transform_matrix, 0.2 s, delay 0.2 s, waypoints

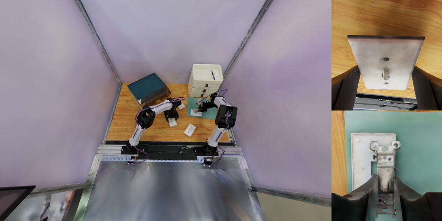R 380 -286 56, 17 67 -72, 99 -10 13, 22. L 271 -22 34, 0 0 -100, 30 -96 0, 70. Camera -158 25 954, 50 1 -86, 2 -100 0
right matrix: -0.014 0.986 0.167 0.380 0.736 -0.103 0.669 -0.286 0.677 0.132 -0.724 0.056; gripper: 0.022
left matrix: 0.955 0.296 -0.001 0.271 0.296 -0.955 -0.002 -0.022 -0.001 0.001 -1.000 0.034; gripper: 0.070

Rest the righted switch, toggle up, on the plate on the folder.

right matrix: 0.049 0.991 0.127 0.364 0.673 -0.127 0.729 -0.274 0.738 0.050 -0.673 0.044; gripper: 0.008
left matrix: 0.957 0.289 -0.012 0.269 0.289 -0.957 0.003 -0.020 -0.011 -0.007 -1.000 0.027; gripper: 0.056
